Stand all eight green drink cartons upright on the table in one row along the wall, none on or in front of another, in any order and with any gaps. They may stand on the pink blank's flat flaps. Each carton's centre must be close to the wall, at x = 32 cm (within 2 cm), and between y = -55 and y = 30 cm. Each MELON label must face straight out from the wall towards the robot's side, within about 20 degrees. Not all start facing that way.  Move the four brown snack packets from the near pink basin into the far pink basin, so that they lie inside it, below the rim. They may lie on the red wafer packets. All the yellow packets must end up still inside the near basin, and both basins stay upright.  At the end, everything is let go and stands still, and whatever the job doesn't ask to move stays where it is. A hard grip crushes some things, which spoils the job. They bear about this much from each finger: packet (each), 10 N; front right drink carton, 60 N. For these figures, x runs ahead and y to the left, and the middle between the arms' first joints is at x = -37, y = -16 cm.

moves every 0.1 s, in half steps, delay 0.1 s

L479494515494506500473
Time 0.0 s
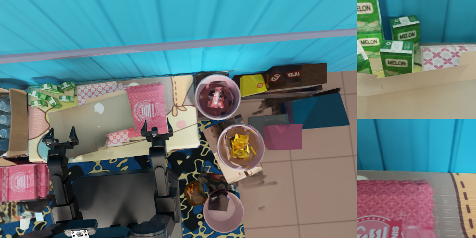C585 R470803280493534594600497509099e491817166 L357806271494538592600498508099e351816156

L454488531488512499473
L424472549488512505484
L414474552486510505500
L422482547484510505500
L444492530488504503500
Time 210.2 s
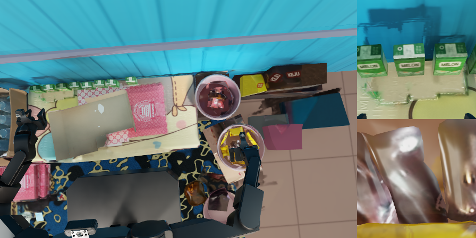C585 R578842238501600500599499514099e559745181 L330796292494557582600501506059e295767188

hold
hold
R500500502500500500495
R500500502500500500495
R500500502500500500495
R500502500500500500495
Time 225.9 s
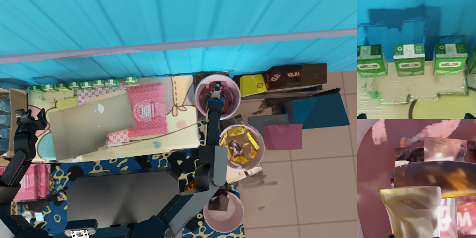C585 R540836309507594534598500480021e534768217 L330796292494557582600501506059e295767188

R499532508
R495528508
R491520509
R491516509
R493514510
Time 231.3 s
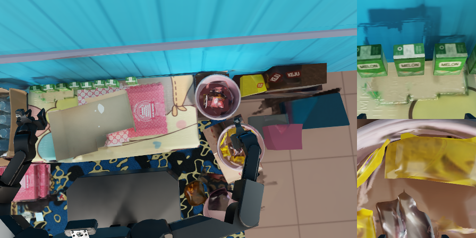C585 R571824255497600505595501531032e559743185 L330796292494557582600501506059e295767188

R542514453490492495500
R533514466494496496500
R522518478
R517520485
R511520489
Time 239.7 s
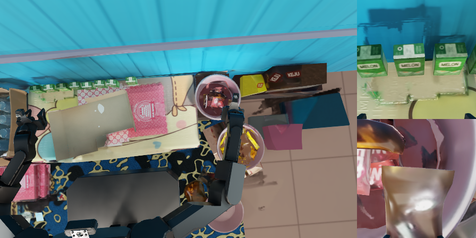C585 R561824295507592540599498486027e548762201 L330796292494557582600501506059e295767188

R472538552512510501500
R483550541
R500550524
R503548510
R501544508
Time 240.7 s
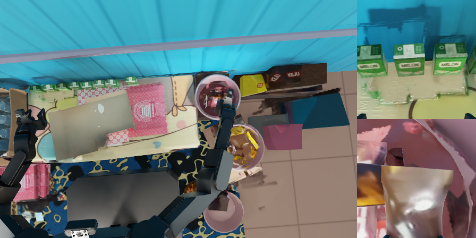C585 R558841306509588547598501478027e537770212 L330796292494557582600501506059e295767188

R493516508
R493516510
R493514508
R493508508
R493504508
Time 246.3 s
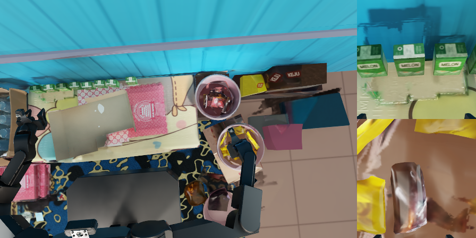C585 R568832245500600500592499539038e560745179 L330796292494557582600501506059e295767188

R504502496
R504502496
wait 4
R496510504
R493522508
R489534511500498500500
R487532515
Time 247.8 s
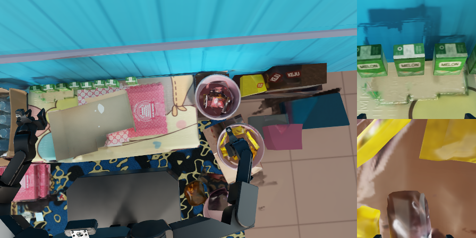C585 R567841246501600499592499539038e557752182 L330796292494557582600501506059e295767188

R495514508
R497512510
R497512508
R497508508
R498504506
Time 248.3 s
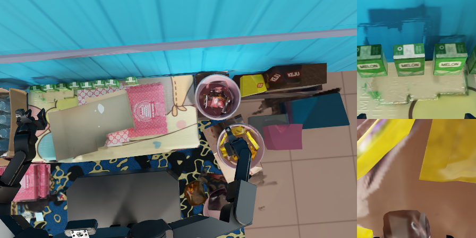C585 R567844247501600499592499539038e557754183 L330796292494557582600501506059e295767188

R498502506
R498500506
R498500504
R498500504
R498500504
R496500504
R498500504
hold
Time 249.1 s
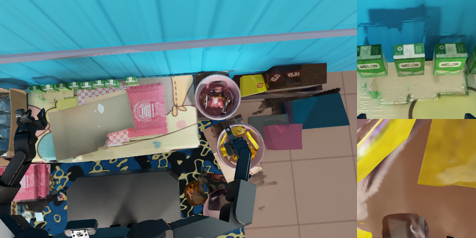C585 R567844247501600500592499539038e556755183 L330796292494557582600501506059e295767188

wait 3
R498500500500498500495
R498500500500498500495
R498500500500498500495
R500500498500500500495
R500500498500500500495
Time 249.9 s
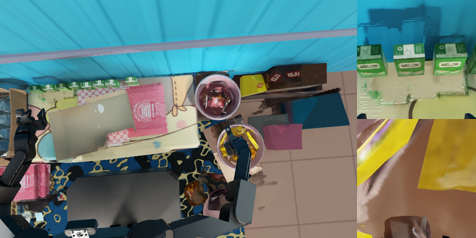C585 R567844247501600500592499540031e556755183 L330796292494557582600501506059e295767188

R500500498500500500495
R500500498500500500495
R502502496500500500495
R502500498500500500495
hold
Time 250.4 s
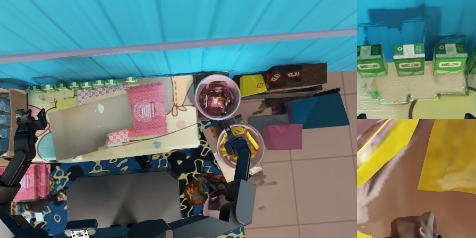C585 R567844248501600501592499540024e556755183 L330796292494557582600501506059e295767188

hold
hold
R506492502
R510486507
R508464507
R510442507
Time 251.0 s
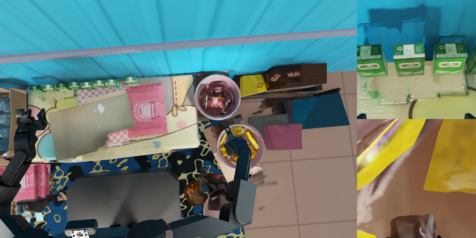C585 R566844247500600499592501540023e557752183 L330796292494557582600501506059e295767188

R505408508
R516376503
R518410505
R510456507
R502490502
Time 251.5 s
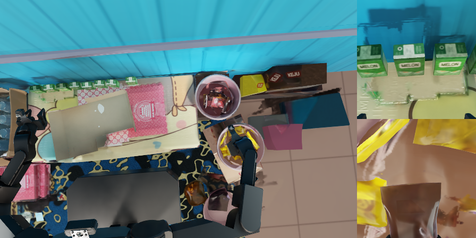C585 R568826248501600500592499540023e560743180 L330796292494557582600501506059e295767188

hold
hold
hold
R500496502
R502496502
R502496502
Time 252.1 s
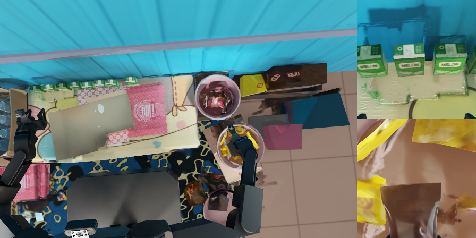C585 R567826248501600500592499540023e560743180 L330796292494557582600501506059e295767188

hold
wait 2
R490494523500500500495
R483486547500500500509
R470484580508504505500
R470490582508510505500
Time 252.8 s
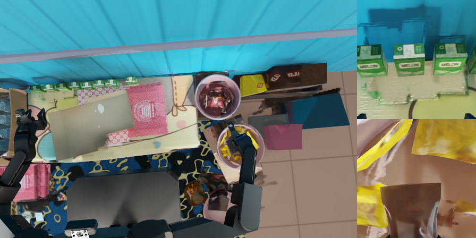C585 R565824253501600499592499540023e559745182 L330796292494557582600501506059e295767188

R479494569506510502500
R477496571512516503500
R477500573514524503500
R478502559512518503500e486514533
R473500564514518505500e485512537
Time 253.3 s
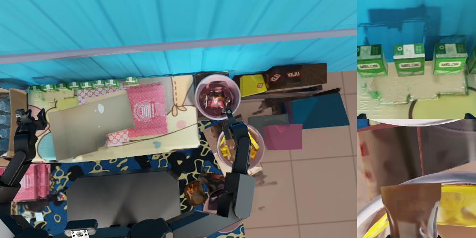C585 R559823271498600509597499525024e555754191 L330796292494557582600501506059e295767188

R479498567512524503500
R475502562512518503500
R465508564512516503500
R473502568512524501500
R475496562512518501500
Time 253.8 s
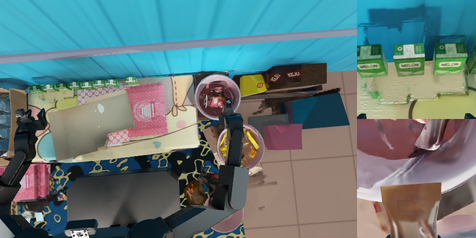C585 R555823283499598518600499507024e551758197 L330796292494557582600501506059e295767188

R471498566514518501500
R479502571514524497500
R475500562512518501500
R470512560514518501500
R484522559514526497500
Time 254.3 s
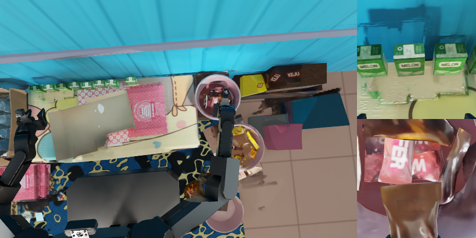C585 R550824298505595530599499486024e543765207 L330796292494557582600501506059e295767188

R480544553508514501500
R479552545
R498548524
R507544509
R503538508
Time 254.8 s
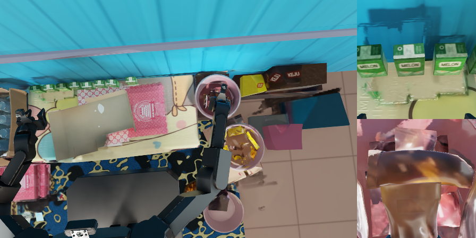C585 R548834306506594534598502480024e537769214 L330796292494557582600501506059e295767188

R497534510
R493528510
R495520510
R497514508
R495512510
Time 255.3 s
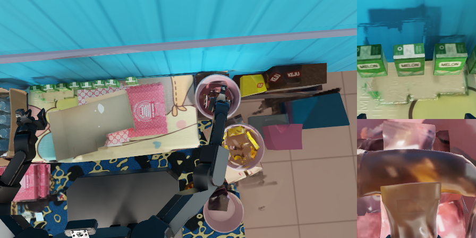C585 R549841306506594534598501479024e533770217 L330796292494557582600501506059e295767188

R493512510
R491514511
R493512512
R493504510
R495498508
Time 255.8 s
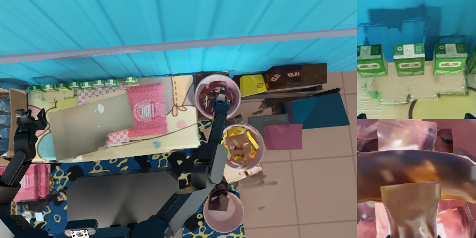C585 R548845306506594534598502479024e532770219 L330796292494557582600501506059e295767188

R495496508
R495496508
R495496510
R495496510
R493496508
R494498506
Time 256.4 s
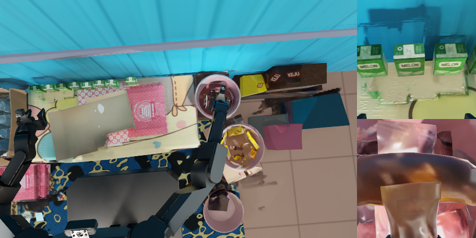C585 R548844307507594533598501479024e531770220 L330796292494557582600501506059e295767188

hold
hold
hold
hold
hold
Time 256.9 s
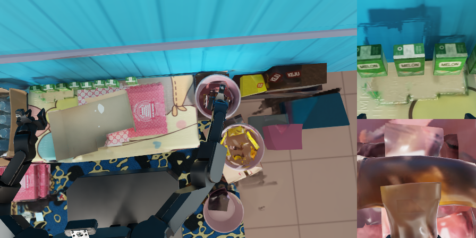C585 R548844307507594533598500480024e531770220 L330796292494557582600501506059e295767188

hold
R502500500500500498514
R500500498500500500512
R498500500500500500507
hold
hold
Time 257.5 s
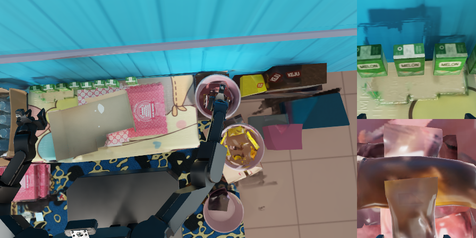C585 R548844307507594533598500480035e531770220 L330796292494557582600501506059e295767188

hold
R500482496
R500460494
R499426492
R514406479
R520396467512502497500
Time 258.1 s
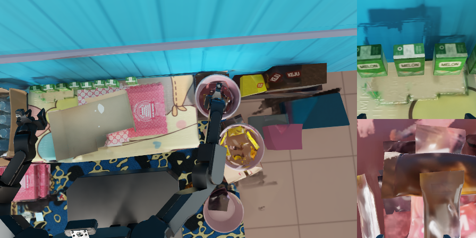C585 R544837307506595531598500481035e534770216 L330796292494557582600501506059e295767188

R507398462522500496500
R494408445522496496500
R491408437523496494500
R497432462516496495500
R499464484506494498500
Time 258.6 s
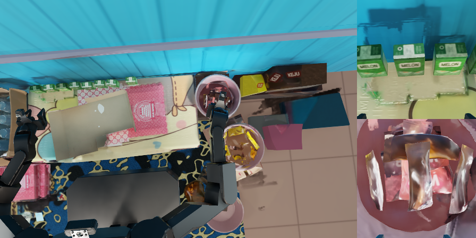C585 R544815295510589545598499480035e546768198 L330796292494557582600501506059e295767188

R506488498
R508492499e498506494
R508494499e498506494
R512490501
R504504494
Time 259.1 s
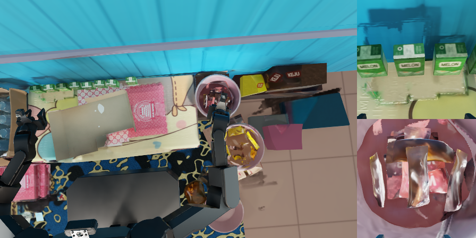C585 R545812296509588546598500480035e548767196 L330796292494557582600501506059e295767188

R504504494
R502504496
hold
hold
R504498500
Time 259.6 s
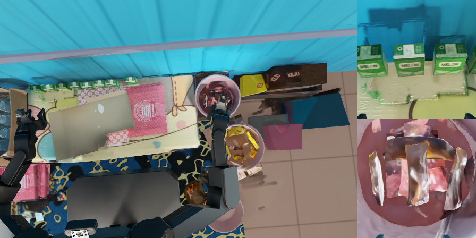C585 R545813295509588546598500480035e548767196 L330796292494557582600501506059e295767188

hold
hold
hold
hold
hold
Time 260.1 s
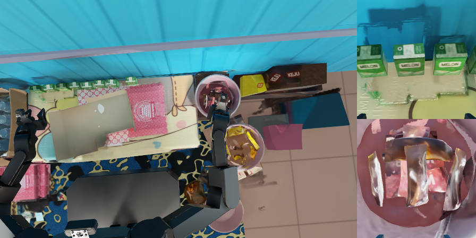C585 R545813295510588546598500480035e548767195 L330796292494557582600501506059e295767188

hold
hold
hold
hold
hold
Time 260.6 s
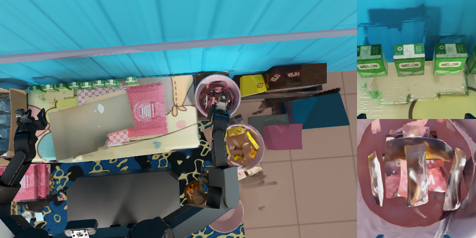C585 R545813295510588546598500480035e548767195 L330796292494557582600501506059e295767188

hold
hold
hold
hold
hold
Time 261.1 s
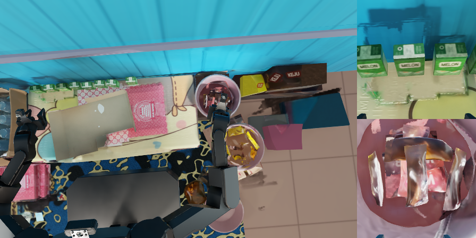C585 R545813295510588546598500480035e548767195 L330796292494557582600501506059e295767188

done
